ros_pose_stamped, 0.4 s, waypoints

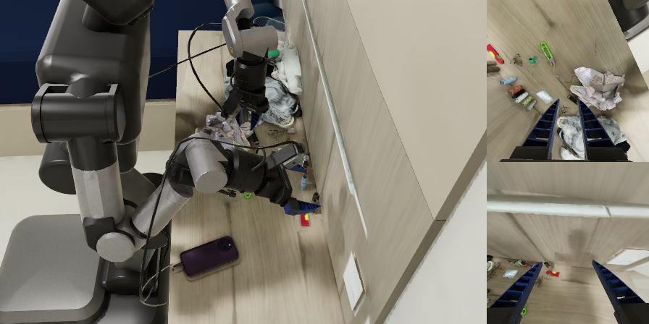R 444 -216 261, 83 13 -54, 15 -99 -1, 102. L 323 115 148, -5 -9 -99, -82 57 -1, 35. Camera 255 -863 1149, 4 64 -77, 100 -6 0
right_pose: {position: {x: 0.4442, y: -0.2163, z: 0.2605}, orientation: {x: -0.875, y: -0.066, z: -0.477, w: 0.040}}
right_gripper: {position: 0.1022}
left_pose: {position: {x: 0.3226, y: 0.1146, z: 0.1482}, orientation: {x: 0.463, y: -0.885, z: 0.029, w: 0.045}}
left_gripper: {position: 0.0354}

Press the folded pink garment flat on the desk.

left_pose: {position: {x: 0.3023, y: 0.1312, z: 0.1509}, orientation: {x: 0.504, y: -0.860, z: 0.043, w: 0.065}}
left_gripper: {position: 0.0256}
